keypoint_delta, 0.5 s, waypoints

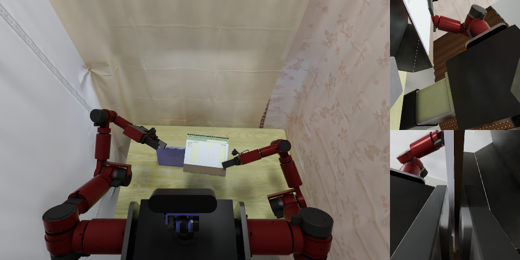R 122 914 400, -95 16 -25, 5 92 38, 4. L -169 853 467, 85 9 -51, -20 -85 -49, 78. Camera 1229, -1 84 54, 100 1 0

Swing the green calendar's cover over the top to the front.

R500500500500504502500496499 L529534513545475579491512486
